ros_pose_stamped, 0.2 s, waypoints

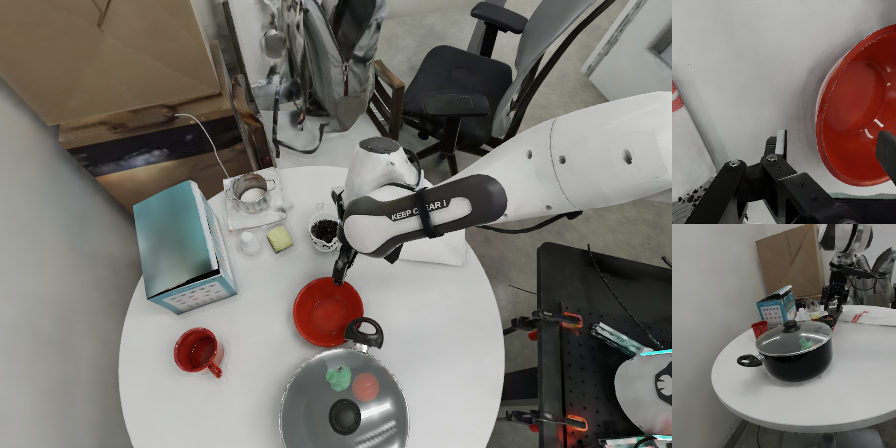R 650 -104 91, 7 36 -93, 16 91 37, 67. Camera 602 178 888, 11 -45 -89, -97 -24 0
pose: {position: {x: 0.6502, y: -0.1042, z: 0.0914}, orientation: {x: 0.086, y: 0.978, z: 0.188, w: 0.017}}
gripper: {position: 0.0669}

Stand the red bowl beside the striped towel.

pose: {position: {x: 0.6509, y: -0.1033, z: 0.0923}, orientation: {x: 0.087, y: 0.978, z: 0.190, w: 0.016}}
gripper: {position: 0.0660}
